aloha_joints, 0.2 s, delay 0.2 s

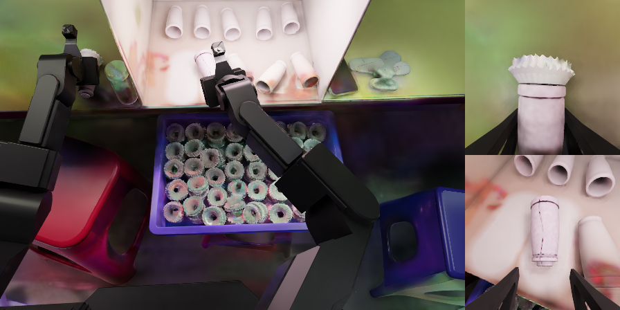R joints -57 34 59 -82 -60 -21 47, 630 -185 70, 72 23 -65, 31 -95 0, 56. L joints 56 -3 -18 48 14 12 -66, 703 164 28, 57 0 -82, 0 -100 1, 47. Camera 107 -176 750, 42 -5 -91, -5 -100 3
[0.969, -0.045, -0.310, 0.829, 0.252, 0.204, -1.156, 0.47, -0.997, 0.598, 1.035, -1.432, -1.044, -0.366, 0.821, 0.56]

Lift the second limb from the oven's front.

[0.976, -0.042, -0.309, 0.823, 0.255, 0.199, -1.156, 0.03, -0.997, 0.598, 1.035, -1.432, -1.044, -0.366, 0.821, 0.56]
